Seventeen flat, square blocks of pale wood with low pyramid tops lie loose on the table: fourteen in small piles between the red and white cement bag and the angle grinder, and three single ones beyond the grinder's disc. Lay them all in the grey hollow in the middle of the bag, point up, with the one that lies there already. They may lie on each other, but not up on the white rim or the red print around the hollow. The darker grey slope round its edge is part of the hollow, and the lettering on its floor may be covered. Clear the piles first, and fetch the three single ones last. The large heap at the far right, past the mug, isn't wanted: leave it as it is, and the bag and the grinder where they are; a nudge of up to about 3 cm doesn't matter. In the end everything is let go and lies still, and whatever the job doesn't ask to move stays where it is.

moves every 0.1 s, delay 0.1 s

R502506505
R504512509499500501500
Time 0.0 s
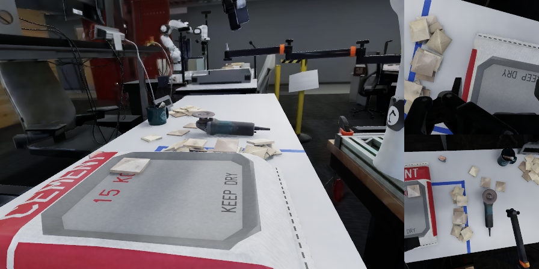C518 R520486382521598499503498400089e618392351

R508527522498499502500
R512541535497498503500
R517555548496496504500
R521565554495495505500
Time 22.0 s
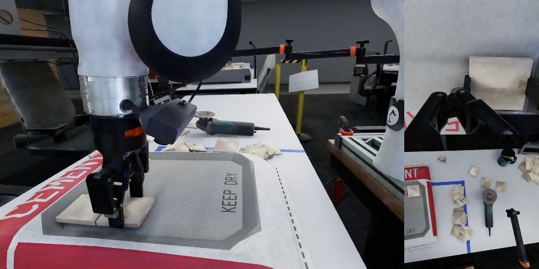C518 R465557330492600502485501401068e550409339

R502498500
R501498500
R501498500
R501498500
R501498500499500500521
R501497500499500500521
R503491503499500500521
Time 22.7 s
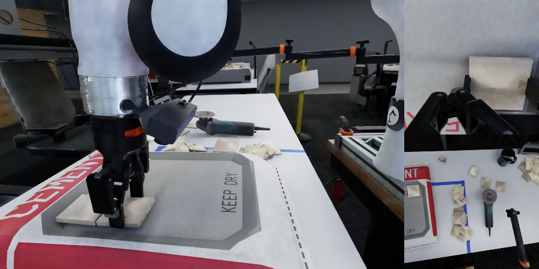C518 R465557330492600502485501401071e550409339

R505486506499500500514
R514481523500500500505
R523478539
R535479559501500500500
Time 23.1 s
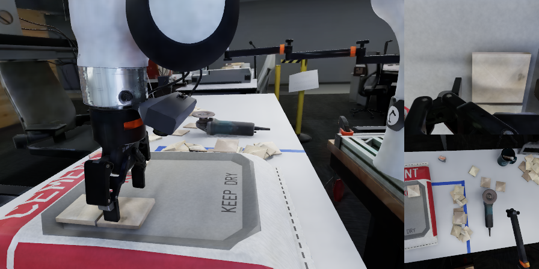C518 R465554333492600502484501401088e552407340

R543481572501500499500
R548485578502501499500
R550489579
R549492577502501500500
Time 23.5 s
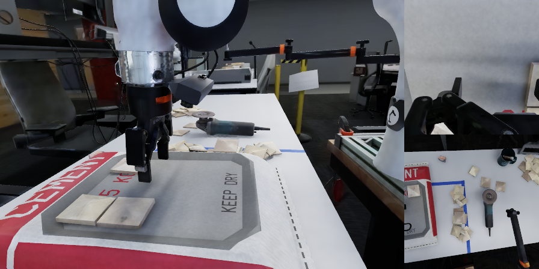C518 R475549354494600505481504402088e559402347

R548495575502500501500
R545497574503501502500
R543499574503500502500
R542500574503500503500
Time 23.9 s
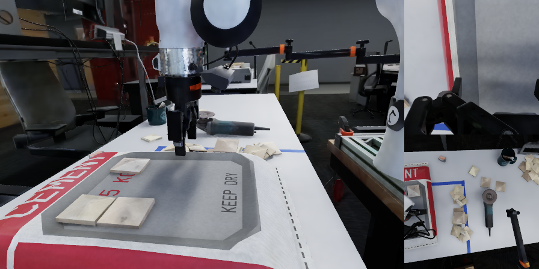C518 R489548378497600508477507403088e566398355

R541501574503500503500
R540503575503500503500
R540504575503500502500
R536505571503500502500
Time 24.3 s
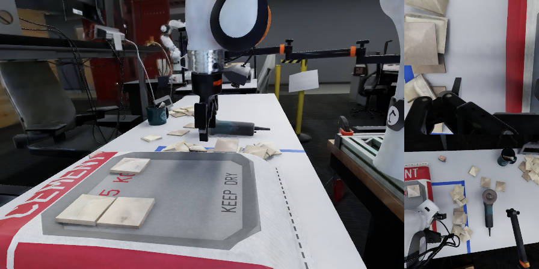C518 R502549401498599511474510404088e570397361

R533506567503500502500
R526508557503499503500
R521510549502499503500
R514511536502499502500
